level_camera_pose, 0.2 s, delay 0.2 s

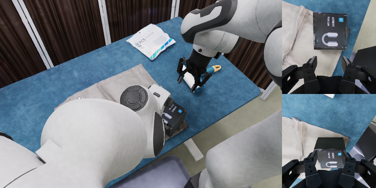R 184 740 553, -28 92 -29, 75 2 -67, 52. L 55 756 392, 22 93 29, 80 0 -60, 52. Camera 903, 0 83 56, 100 0 0
R546685388472592471575502433052 L514689348522593529580500440052

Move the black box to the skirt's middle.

R545686386475593472576500435052
